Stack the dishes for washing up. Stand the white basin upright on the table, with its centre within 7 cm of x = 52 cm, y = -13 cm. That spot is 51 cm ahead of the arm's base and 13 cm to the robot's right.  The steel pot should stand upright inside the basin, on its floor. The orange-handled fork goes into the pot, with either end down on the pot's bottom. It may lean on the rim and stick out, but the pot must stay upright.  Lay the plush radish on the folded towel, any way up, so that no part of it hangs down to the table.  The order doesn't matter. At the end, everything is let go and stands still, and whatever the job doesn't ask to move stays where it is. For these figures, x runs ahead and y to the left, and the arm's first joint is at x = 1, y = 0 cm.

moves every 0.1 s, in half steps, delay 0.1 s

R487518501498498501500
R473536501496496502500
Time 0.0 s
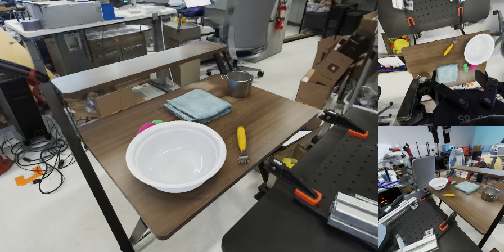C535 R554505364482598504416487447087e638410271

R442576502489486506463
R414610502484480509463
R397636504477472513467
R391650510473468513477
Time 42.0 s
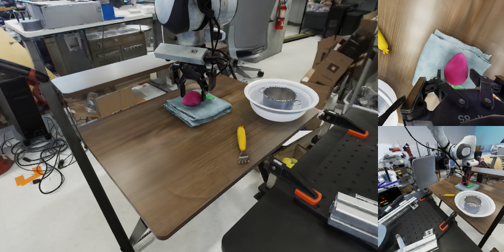C535 R501586408500600500411500545068e560456327

hold
R498482501
R498462501
R498428501
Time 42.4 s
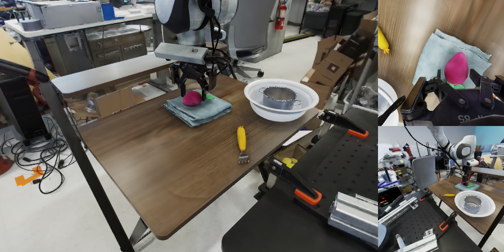C535 R502585408500600500410500544068e561455326

R501402497
R511404478499500498500
R523416460501498497500
R547452419504492495490
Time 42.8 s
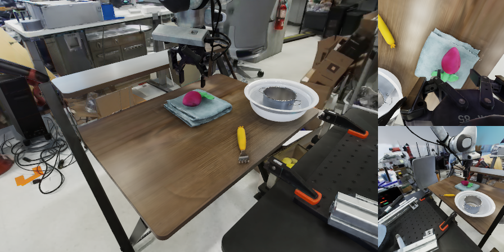C535 R501573409500600503410498543068e563448323

R566480388510486492490
R579510365517480493493
R585524352521478493500
R590532349524476494500
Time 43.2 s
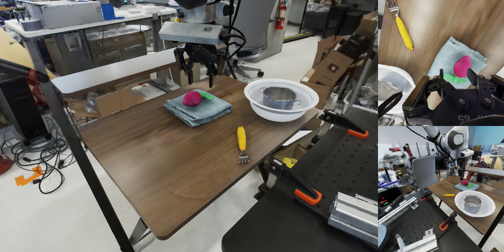C535 R508570396503600509406500535058e566437314

R592534353524474494500
R589532359525476495500
R585530368523476496500
R571524388518482499500
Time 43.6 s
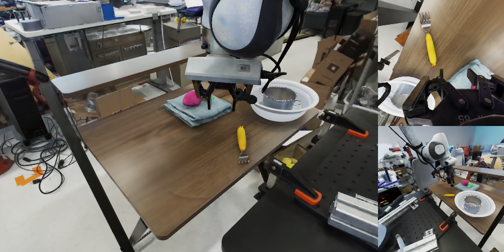C535 R521577374505597522402501521058e568430300

R558518406513486499500
R538506440510492501500
R523498467507496501500
R505492493
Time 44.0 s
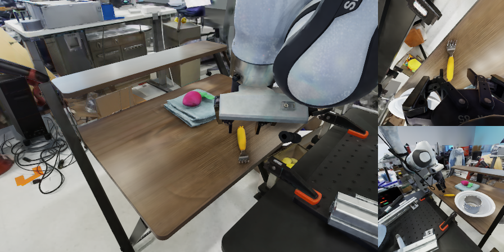C535 R532582357505596529401502512058e568428289

R493488508
R485488515503504505500
R483488519503504505500
R482488517
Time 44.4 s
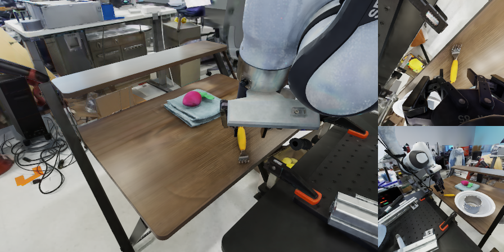C535 R534582355506595530401502512058e568428287

R483490514
R484490513
R485494510
R488496507
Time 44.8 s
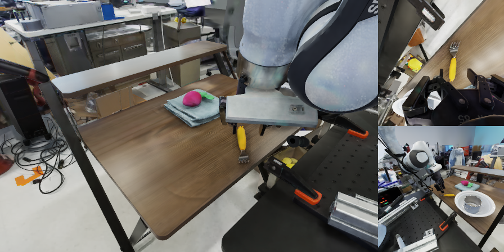C535 R533581356504595530401501513058e568428287

R493500504
hold
R503504501
R503504501
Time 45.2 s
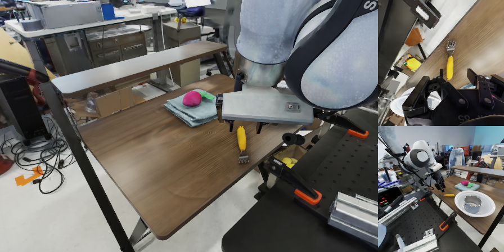C535 R531580357503595531401499513058e568428287

R503504501
R503504501
R503504501
R503504501
R501504502
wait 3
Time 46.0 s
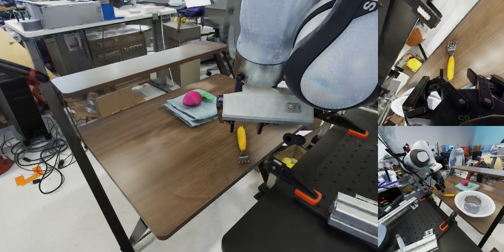C535 R532580357504595531401500513058e568428287

hold
hold
hold
hold
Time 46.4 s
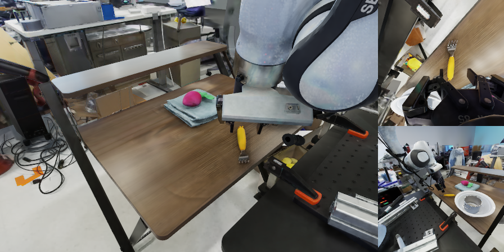C535 R532580358504595531401500513058e568428287

R500518504500500500484
R501538511500498500484
R502552515500498500487
R500554521
